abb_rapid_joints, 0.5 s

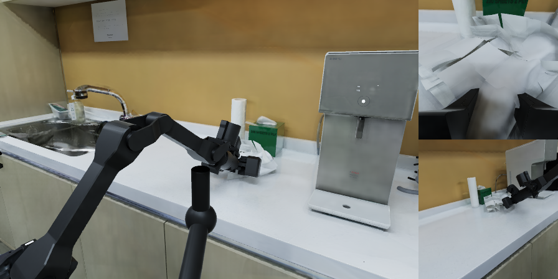R joints -8 133 97 6 -15 -8, 637 -46 25, 87 13 -48, 15 -99 0, 35. Camera -128 -426 381, 81 51 -29, 54 -84 0
MoveAbsJ [-8.1,132.9,97.5,5.6,-14.9,-8.1], vmax, fine, tool0;
g_MoveTo 35.3;

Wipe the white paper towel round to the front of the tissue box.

MoveAbsJ [-8.6,128.6,95.6,3.1,-15.3,-8.3], vmax, fine, tool0;
g_MoveTo 36.5;
